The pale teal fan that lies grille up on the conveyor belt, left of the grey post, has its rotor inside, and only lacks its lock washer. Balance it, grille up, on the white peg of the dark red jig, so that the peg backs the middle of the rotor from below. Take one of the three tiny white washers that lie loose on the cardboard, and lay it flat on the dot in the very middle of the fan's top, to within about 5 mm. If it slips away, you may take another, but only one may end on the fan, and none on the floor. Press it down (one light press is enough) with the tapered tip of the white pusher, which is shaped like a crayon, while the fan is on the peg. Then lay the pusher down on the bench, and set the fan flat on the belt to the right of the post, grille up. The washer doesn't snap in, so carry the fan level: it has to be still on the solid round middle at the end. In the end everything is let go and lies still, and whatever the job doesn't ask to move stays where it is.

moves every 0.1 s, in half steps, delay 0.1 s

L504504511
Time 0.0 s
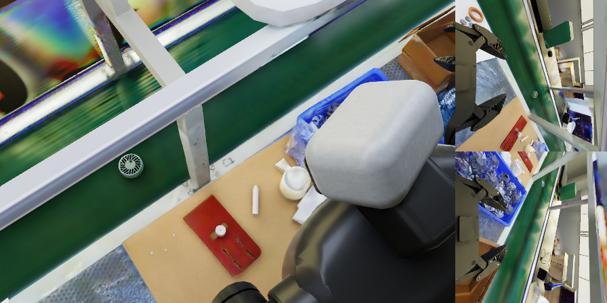C568 R628726412426557536543498590092e647711311 L405727249488559580599502513093e495710197

L508510522498500500500
L516522552494502499500e509492486
L523530576490504498500e507492485
L537542596486506497500
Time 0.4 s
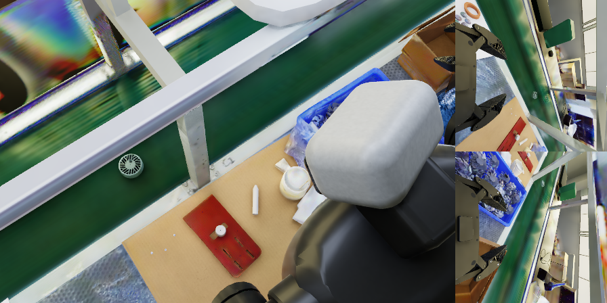C568 R628726412426557536543498590092e647711311 L406730256488561579599502514093e496710197

L540546613486506499500
L544548622488508498500
L544546624488508498500
L542546623488506500500
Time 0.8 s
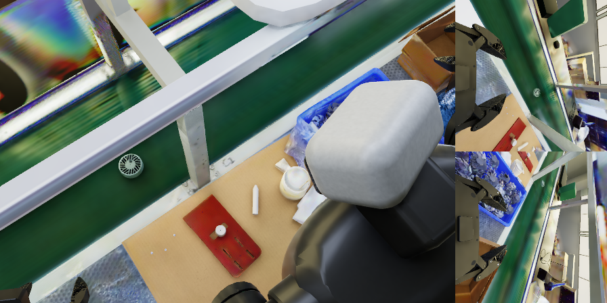C568 R628726412426557536543498590092e647711311 L413741277491569572599502511093e494711200

L544544624488508500500
L544544624488508498500
L542544623488506498500
L542546623488506498500
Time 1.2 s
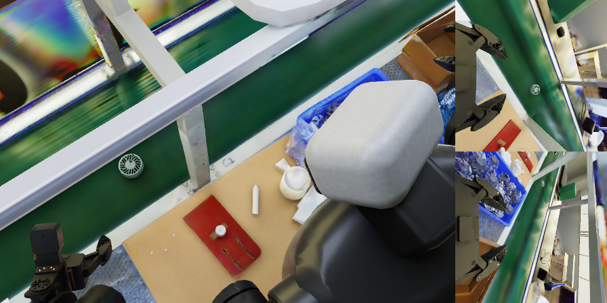C568 R628726412426557536543498590092e647711311 L420750301493575565600502509093e487714209

L542546621486508497500
L540546621486508497500
L538546620488506500500
L539544614488504498500
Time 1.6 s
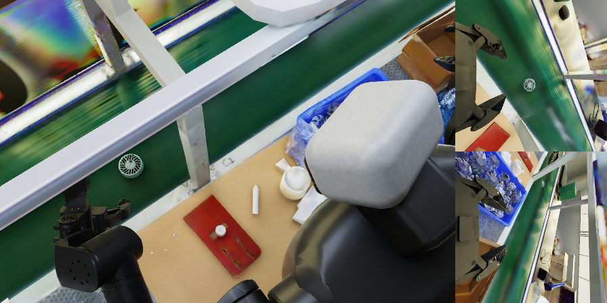C568 R628726412426557536543498590092e647711311 L427760324496581558600501505093e478716227

L539540608488506498500
L527530587490504500500
L522524570492502498500
L515518546
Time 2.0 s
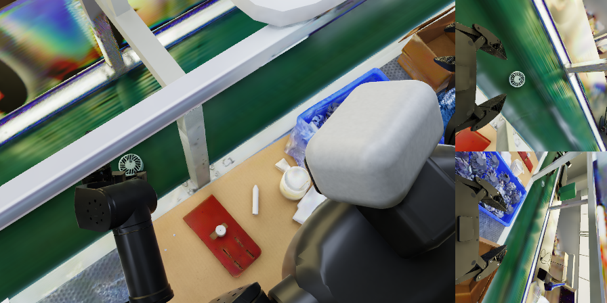C568 R628726412426557536543498590092e647711311 L433768344498586552600500503093e475716245

L510510529498502500500
L503506513
L499500506
hold
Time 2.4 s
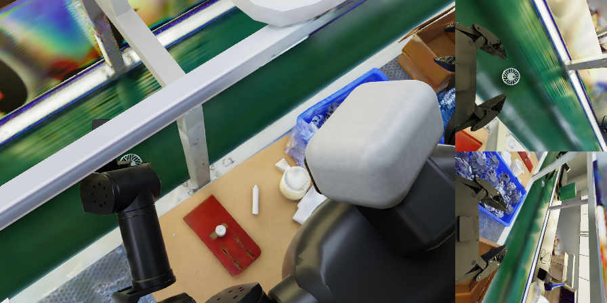C568 R628726412426557536543498590092e647711311 L435770349499586550600500502093e475715251

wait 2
L499510506
L500518512
L502534521500500500492
L501546527500500500492
